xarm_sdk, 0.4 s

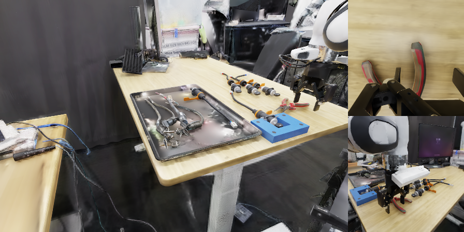R 372 -264 19, 0 0 -100, -95 31 0, 75. Camera 206 534 346, 66 -58 -48, -67 -74 -3
arm.set_servo_cartesian([372.1, -264.4, 18.5, -180.0, -0.3, -107.8])
arm.set_gripper_position(718)

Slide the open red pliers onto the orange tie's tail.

arm.set_servo_cartesian([374.0, -264.4, 17.0, -180.0, 0.0, -107.8])
arm.set_gripper_position(714)
